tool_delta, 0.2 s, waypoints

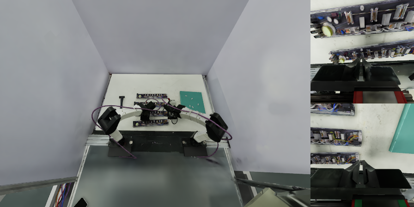R 126 892 380, -4 90 43, 100 3 3, 6. L -96 920 354, -1 98 19, 99 2 -10, 4. Camera 967, -1 86 50, 100 1 0

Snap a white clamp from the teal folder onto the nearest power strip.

R501482510503505501494 L499498503500501499499
